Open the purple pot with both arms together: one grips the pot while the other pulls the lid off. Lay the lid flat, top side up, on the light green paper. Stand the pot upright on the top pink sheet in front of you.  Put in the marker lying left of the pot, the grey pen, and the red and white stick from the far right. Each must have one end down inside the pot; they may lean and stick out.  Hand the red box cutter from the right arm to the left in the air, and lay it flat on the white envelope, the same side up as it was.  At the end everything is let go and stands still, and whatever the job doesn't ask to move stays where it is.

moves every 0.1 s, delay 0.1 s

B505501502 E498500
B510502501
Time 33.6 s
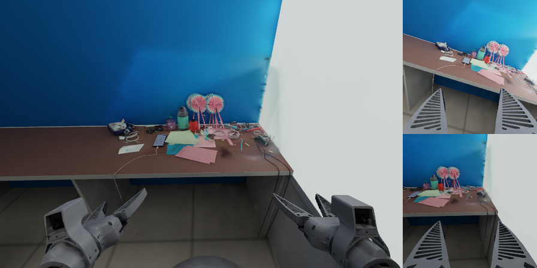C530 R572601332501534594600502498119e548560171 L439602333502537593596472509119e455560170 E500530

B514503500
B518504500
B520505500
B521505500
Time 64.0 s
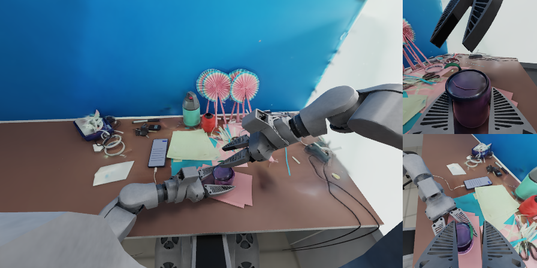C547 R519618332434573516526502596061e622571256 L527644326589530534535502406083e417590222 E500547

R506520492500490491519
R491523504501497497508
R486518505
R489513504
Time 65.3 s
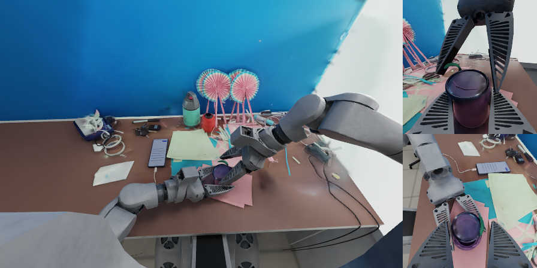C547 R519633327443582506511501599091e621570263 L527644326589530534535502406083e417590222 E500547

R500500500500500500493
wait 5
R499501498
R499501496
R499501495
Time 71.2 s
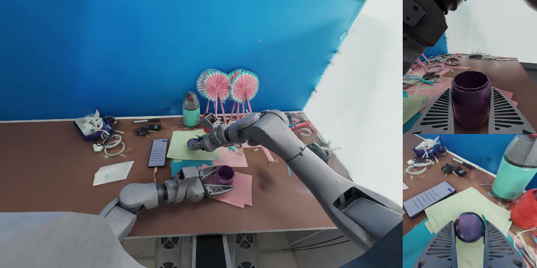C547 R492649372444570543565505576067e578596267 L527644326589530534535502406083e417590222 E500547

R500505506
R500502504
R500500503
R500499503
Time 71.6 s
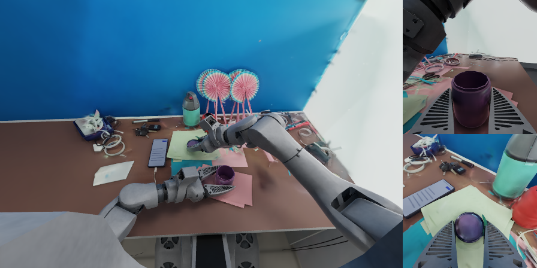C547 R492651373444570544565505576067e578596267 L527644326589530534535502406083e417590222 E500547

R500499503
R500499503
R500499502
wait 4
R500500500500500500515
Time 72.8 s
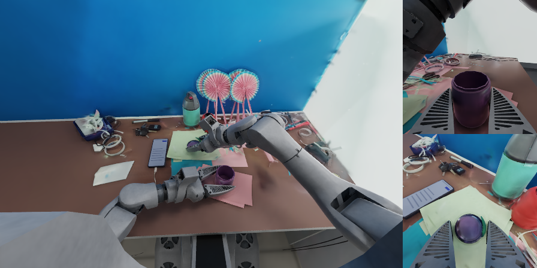C547 R492651373444570544565504576081e578596267 L527644326589530534535502406083e417590222 E500547

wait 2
R505488497
R509476493
R526469491499501501500
R540468488499501502500
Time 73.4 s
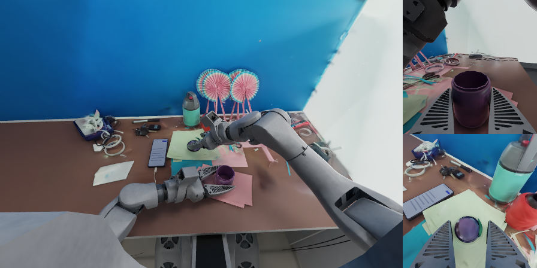C547 R495643373444569546566503575081e581596266 L527644326589530534535502406083e417590222 E500547

R555483493498501503500
R562499496497501504500
R566504501498502503500
R565506501498502503500
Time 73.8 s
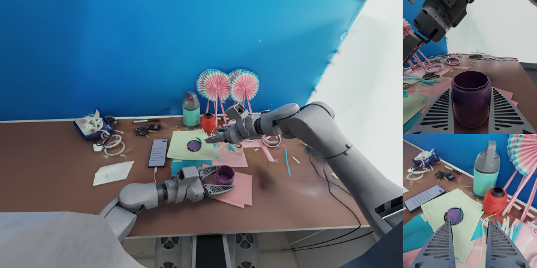C547 R518635373442567547567507574081e594592262 L527644326589530534535502406083e417590222 E500547

R564506504498503503500e536482484
R564507506498504503500e530483488
R564506511498505502500
R562507515497506501500
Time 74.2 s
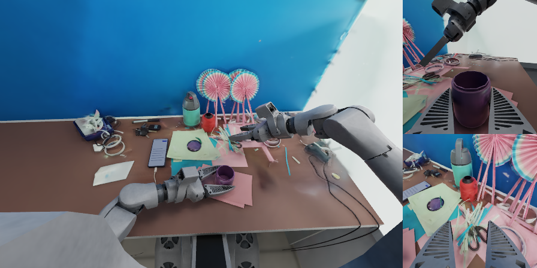C547 R541636377441565549570510571081e607586256 L527644326589530534535502406083e417590222 E500547

R560505520497507500500
R559502525497509500500
R559499530498511499500
R558498532497513498500
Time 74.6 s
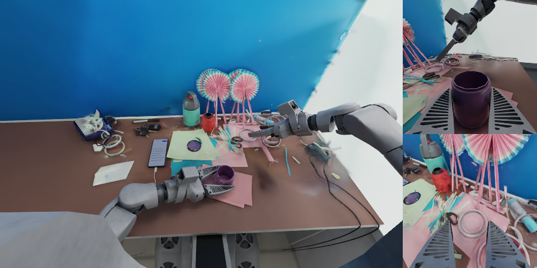C547 R569640385448568552578513561081e611582260 L527644326589530534535502406083e417590222 E500547

R557498533496515497500
R557500534496517495500
R556499535495520494500
R556498535493523494500
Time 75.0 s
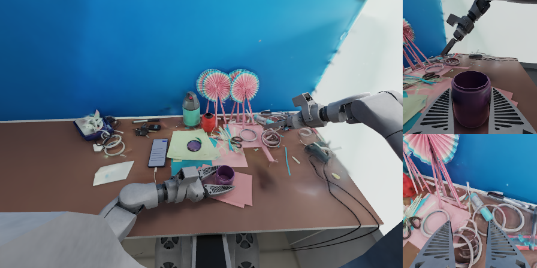C547 R593641398465573558591511541081e609579270 L527644326589530534535502406083e417590222 E500547

R554496534492525494500
R552494534493525494500
R541493530494522495500
R533494525494519496500
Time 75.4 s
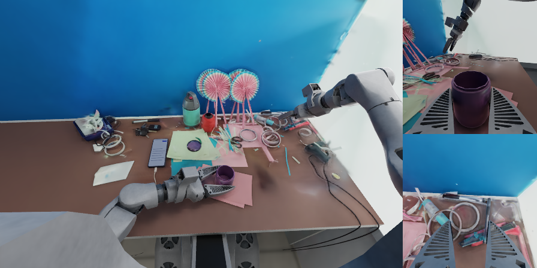C547 R617642410494582557600503506081e600575288 L527644326589530534535502406083e417590222 E500547

R520495518496513498500
R511494514498508499500
R505497507499504500500
R500497503
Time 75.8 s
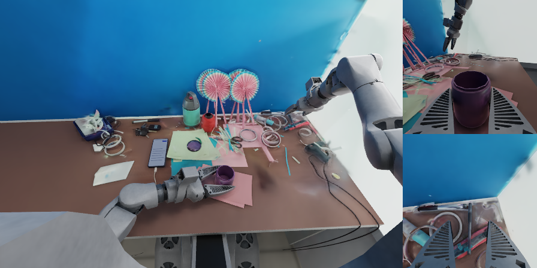C547 R626641416507585553599499489081e592569301 L527644326589530534535502406083e417590222 E500547

R499498501
R499498501
R499498501
R499498501
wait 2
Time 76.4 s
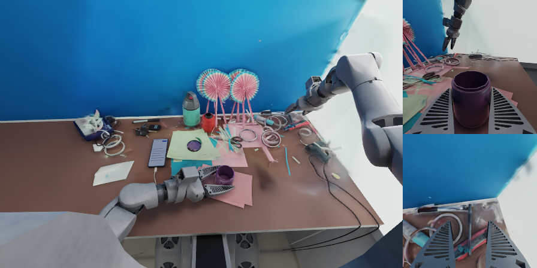C547 R626641417507585553599499489081e591568302 L527644326589530534535502406083e417590222 E500547

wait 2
R502509505501501501460
R504517510503502502460
R504522514503501502460
R503524515502501502485
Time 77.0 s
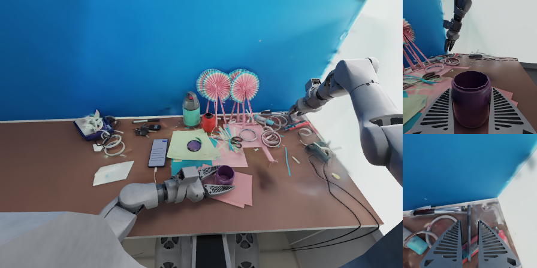C547 R628645419507584554599500487033e590567303 L527644326589530534535502406083e417590222 E500547

R501517513501500501495
R499510511
R499506508
R499504507
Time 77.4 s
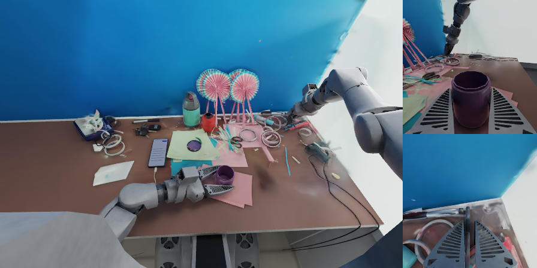C547 R629652423506584554599502486022e587563307 L527644326589530534535502406083e417590222 E500547

R499502505
R498499503
R498500501
hold
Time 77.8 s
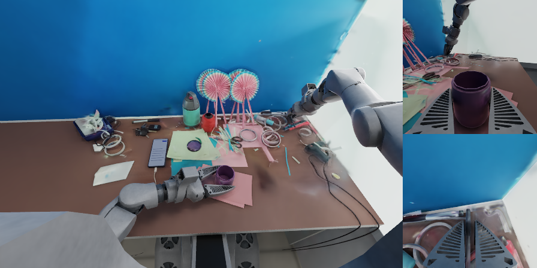C547 R629653424506583555599502486022e586561309 L527644326589530534535502406083e417590222 E500547

R499503498
R500503498
R500503498
hold
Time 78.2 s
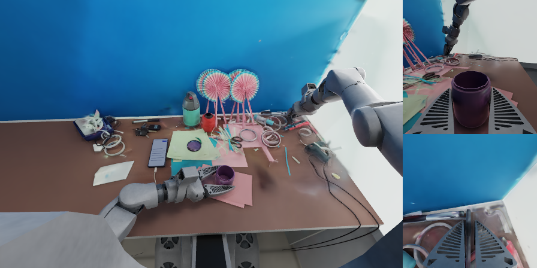C547 R628653424506583555599502486022e586561309 L527644326589530534535502406083e417590222 E500547

hold
hold
hold
R500500500501500500478
R500500500501500500478
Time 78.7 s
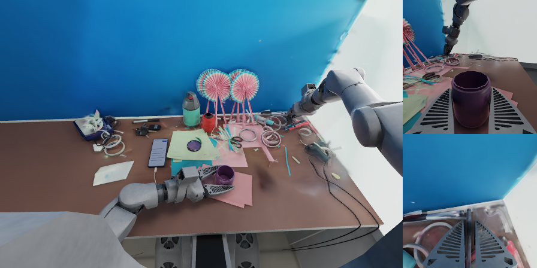C547 R628653425506583555599502487016e586561309 L527644326589530534535502406083e417590222 E500547

R500501499500501501491
R500501499499501501491
R500501499499501500491
hold
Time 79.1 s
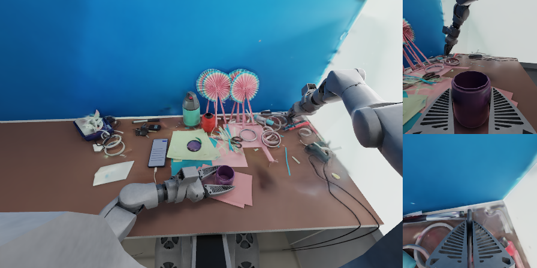C547 R628653425506583556599503486010e586561309 L527644326589530534535502406083e417590222 E500547

hold
hold
hold
R500493498
R500485497
